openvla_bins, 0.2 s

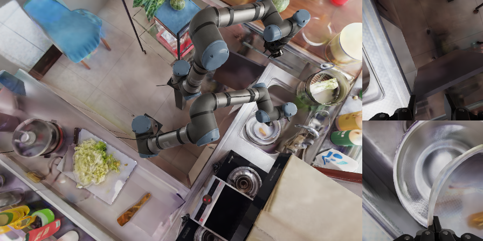R 578 -12 1195, 0 16 99, 27 95 -15, 4. L 560 -432 1083, -1 16 99, -59 -80 13, 40. Camera 1888, 0 -16 -99

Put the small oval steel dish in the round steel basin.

132 127 136 128 128 128 0 128 128 128 128 128 128 116
